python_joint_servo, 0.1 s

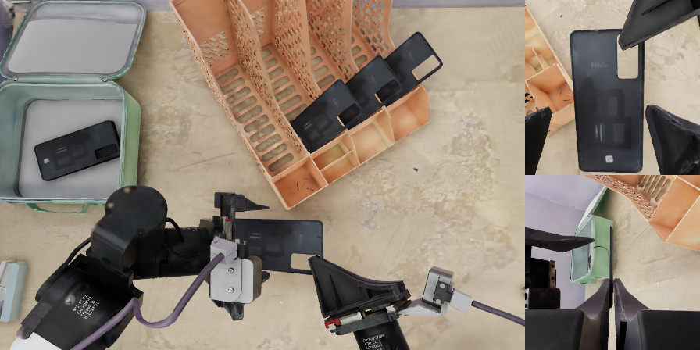R joints 57 54 24 17 37 71, 243 -69 203, 92 32 -20, -2 -49 -87, 3. L joints -29 84 61 -15 52 36, 269 12 202, 2 -92 -39, -100 1 -7, 88. Camera 299 1 713, 13 2 -99, -1 -100 -2
right.servo_j([1.000, 0.947, 0.415, 0.294, 0.646, 1.235])
right.gripper.move(0.003)
left.servo_j([-0.512, 1.467, 1.059, -0.256, 0.909, 0.634])
left.gripper.move(0.088)

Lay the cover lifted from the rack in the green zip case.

right.gripper.move(0.000)
left.servo_j([-0.534, 1.491, 1.062, -0.267, 0.886, 0.609])
